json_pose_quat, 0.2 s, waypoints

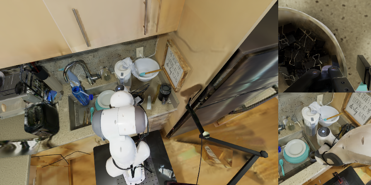R 453 -115 224, 9 -21 -97, -42 88 -23, 30. Camera -70 -39 1309, 49 -14 -86, -28 -96 0
{"arm": {"position": [0.453, -0.115, 0.224], "rotation": [0.023, -0.218, 0.969, -0.112], "gripper": 0.030}}

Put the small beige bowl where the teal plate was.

{"arm": {"position": [0.453, -0.111, 0.243], "rotation": [0.023, -0.219, 0.969, -0.112]}}
